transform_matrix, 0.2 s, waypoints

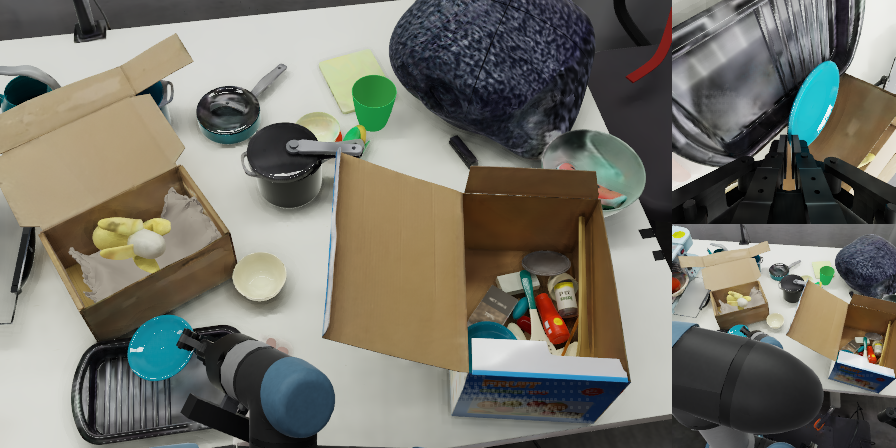R 449 200 85, 58 46 -68, 21 72 66, 4. Camera 3 67 1052, 54 -7 -84, -12 -99 0
matrix: -0.789 0.209 0.577 0.449 0.524 0.720 0.456 0.200 -0.320 0.662 -0.678 0.085; gripper: 0.004

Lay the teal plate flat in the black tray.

matrix: -0.902 0.068 0.426 0.424 0.347 0.702 0.622 0.238 -0.257 0.709 -0.657 0.063; gripper: 0.000
